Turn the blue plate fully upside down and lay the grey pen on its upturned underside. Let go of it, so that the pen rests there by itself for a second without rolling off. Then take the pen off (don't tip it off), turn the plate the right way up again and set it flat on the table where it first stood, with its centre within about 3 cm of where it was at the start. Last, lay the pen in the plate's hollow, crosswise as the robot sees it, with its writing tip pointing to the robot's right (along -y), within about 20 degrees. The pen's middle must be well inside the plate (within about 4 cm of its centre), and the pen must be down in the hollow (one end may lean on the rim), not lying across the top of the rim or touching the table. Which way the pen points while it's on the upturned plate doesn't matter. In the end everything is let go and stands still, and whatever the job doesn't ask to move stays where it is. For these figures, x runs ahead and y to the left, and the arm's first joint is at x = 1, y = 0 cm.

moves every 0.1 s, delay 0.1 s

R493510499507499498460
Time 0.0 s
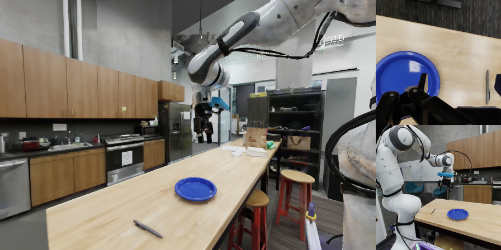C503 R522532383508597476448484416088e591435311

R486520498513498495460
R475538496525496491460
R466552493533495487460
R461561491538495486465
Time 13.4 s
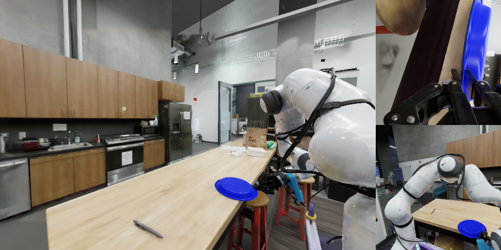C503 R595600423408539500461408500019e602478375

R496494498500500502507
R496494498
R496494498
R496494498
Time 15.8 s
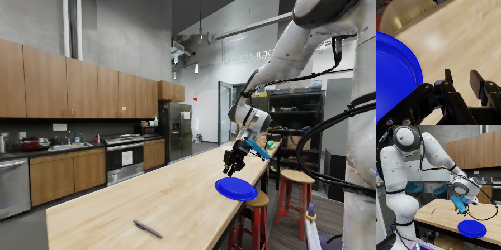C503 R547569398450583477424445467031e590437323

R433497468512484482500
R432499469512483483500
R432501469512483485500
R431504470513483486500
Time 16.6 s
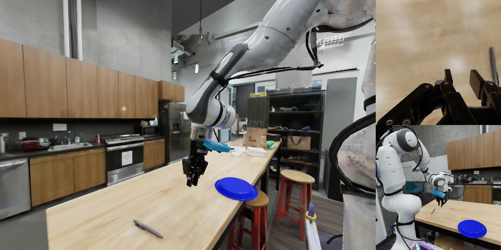C503 R504569370484597483432477430031e583436315

R420523475513483490500
R418527475513482491500
R427532480511485493500
R435535486509488495500
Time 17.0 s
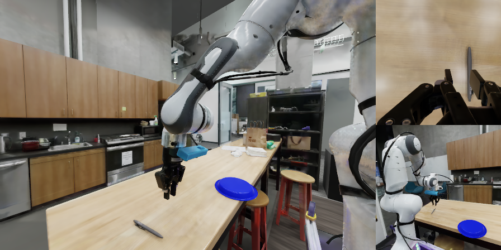C503 R484573357496600493446492416031e572438316

R453534497507493497500
R466532505505496498500
R477522510504498499500
R482513511503499500500
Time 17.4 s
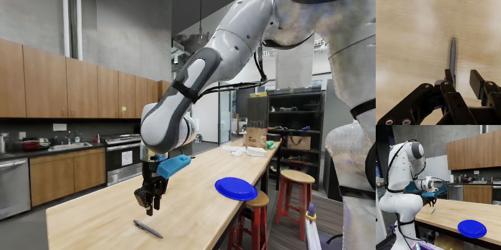C503 R474581352500600497453498412031e560442319

R484506511503500500500
R486503510503500500500
R487502510
R488503509
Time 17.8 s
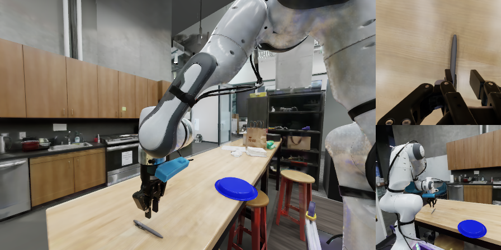C503 R473583353500600498454498411031e558444320

R489504508
R492504505
R496503503
R499502501
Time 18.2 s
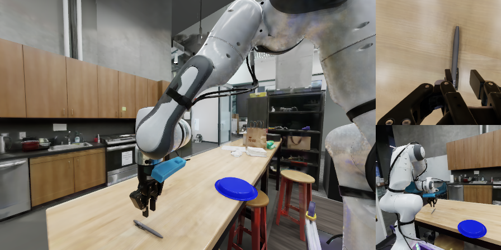C503 R470584354500600500454500411031e556445321

hold
R501498500
R501498500
R502498500
R502498500
R502498500
R502498499
R502498499
R502498499
R502498499
R502498499
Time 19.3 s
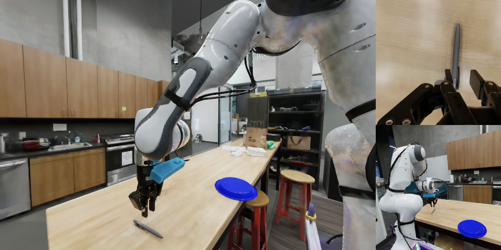C503 R469584355500600500453500411031e555445322

R502499499
R503500499
R503501499
R502501499
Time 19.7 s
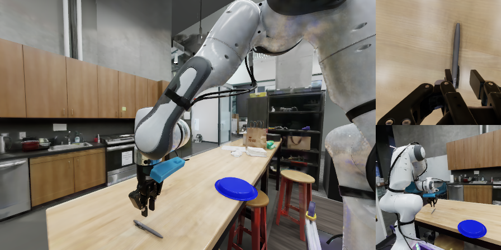C503 R469584355500600500453500411031e555445321

hold
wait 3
R500508499
R499516499
R498525499
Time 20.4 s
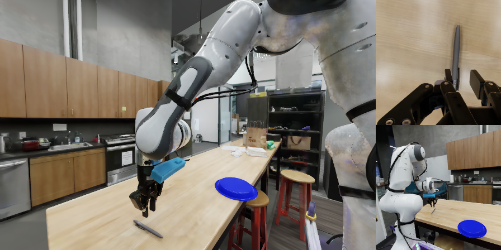C503 R470584355501600500454500411031e555445321

R496534500500501501500
R495534501
R495532502
R494526502
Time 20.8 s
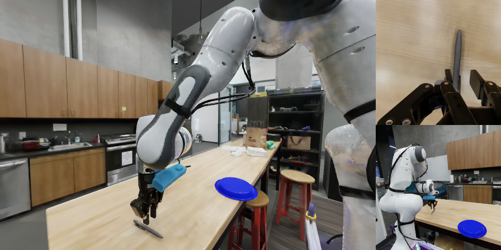C503 R471591354501600500454500411031e552447323

R494521503
R493516503
R493513503
R492511503
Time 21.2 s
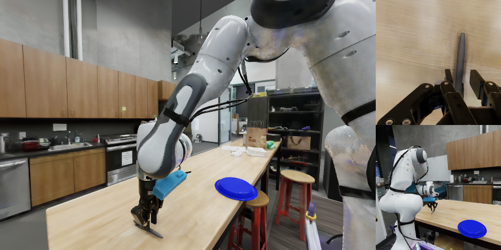C503 R471595354501600500453500412031e550449324

R492510503
R492509503
R492509503
R492508503
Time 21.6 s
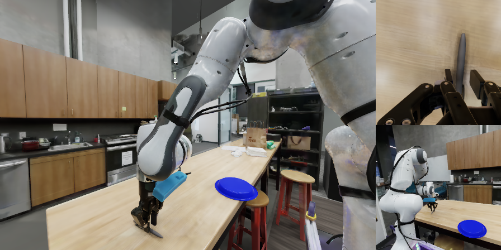C503 R471596354501600500453500412031e549450324

R492508503
R492508503
R492507503
R493507503
R494505502
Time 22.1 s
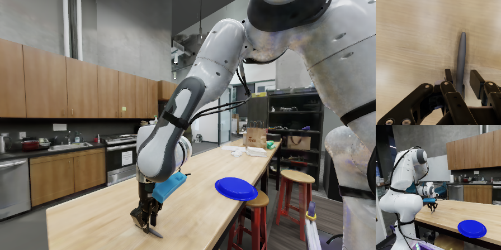C503 R471597354500600500453500412031e548450324

R496503502
R498501501
hold
R501498500
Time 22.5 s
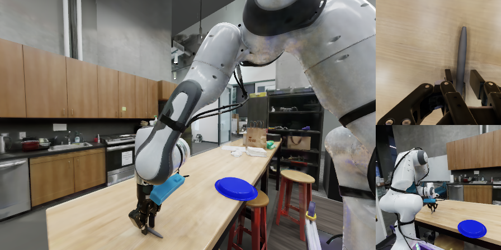C503 R469599355500600500453500412031e546452325

R501498500
R502498499
R502498499
R502498499
R502498499
R502498499
R502498499
R502498499
R502498499
R502498499
R502499499
R503500499
R503500499
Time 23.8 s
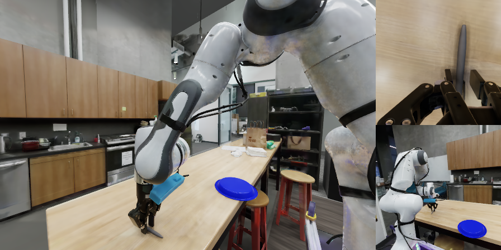C503 R469598355500600500453500412031e547452325

R502500499
hold
hold
hold
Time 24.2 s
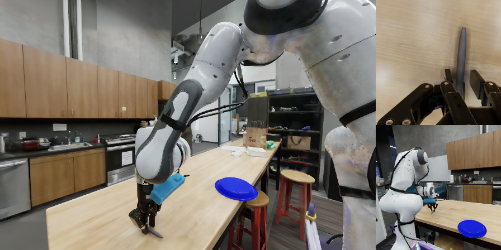C503 R469598354500600500453500412031e547451325

R500500500500500500469
R500500500500500500469
R500500500500500500472
R500500500500500500482
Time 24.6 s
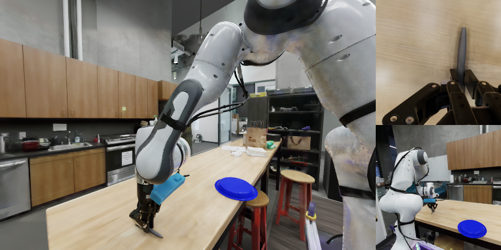C503 R469598354500600500453500412014e547451325

R500500500500500500490
R500500500500500500491
R500500500500500500491
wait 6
R502490502
R504480503
R517467512
R530457519
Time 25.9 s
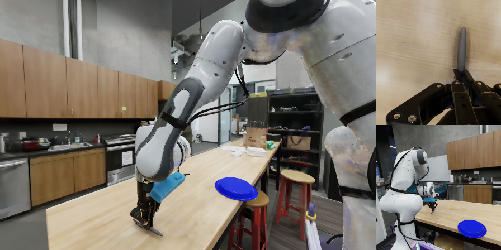C503 R469597355500600500453500412009e548451325

R549457531
R563459539
R572468543
R576475544
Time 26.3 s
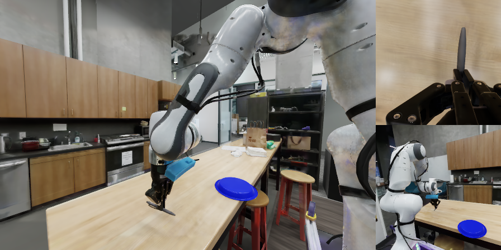C503 R481585365501600501451502413009e560443322

R575483542498497501491
R574487541498497501491
R572491541498497501491
R571493542498497501491
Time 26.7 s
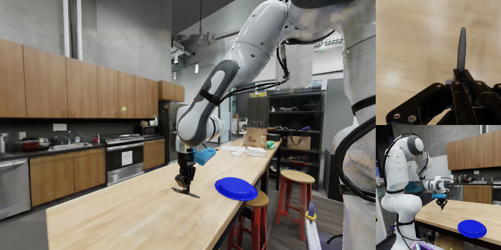C503 R504580379501600502451502413009e573439321

R570494543498497502491
R569496544498497502491
R569498545498498502491
R568499545498498502491
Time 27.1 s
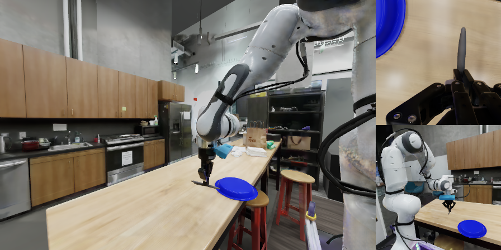C503 R527579393502600501451502413009e580437321

R568501546498498502491
R567503547499497502491
R566507549499497502491
R565512552499497502491
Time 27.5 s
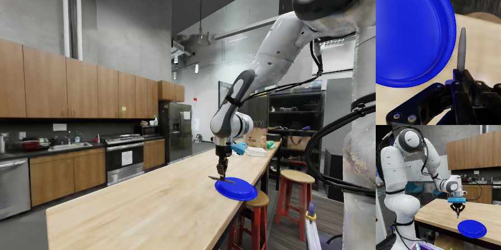C503 R549579405501600501451501413009e584437324

R554518549
R543524545
R527527536
R516529530
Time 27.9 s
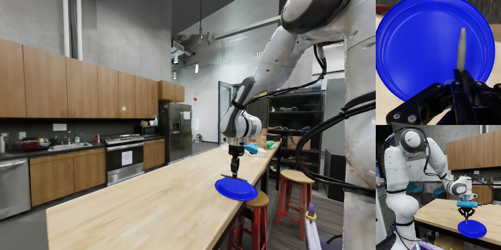C503 R566582415500600499451499413009e584439329

R508527524
R504524520
R502519518
R500514516
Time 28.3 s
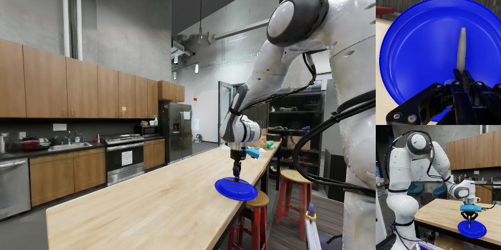C503 R570588418501600499451499413009e580442335

R499511516
R499509515
R499507515
R499506514
